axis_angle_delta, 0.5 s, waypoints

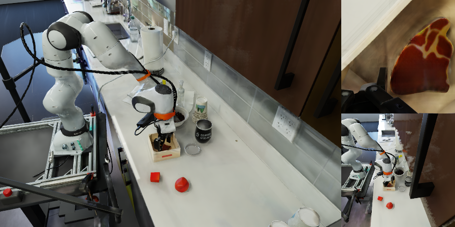R 429 -215 31, 0 0 -100, 69 72 0, 76. Camera 260 -1049 925, 18 76 -63, 97 -23 0

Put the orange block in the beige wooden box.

position: -0.4 -0.9 5.0; rotation: -0.01 0.07 -1.00 3.5; gripper: 7.5
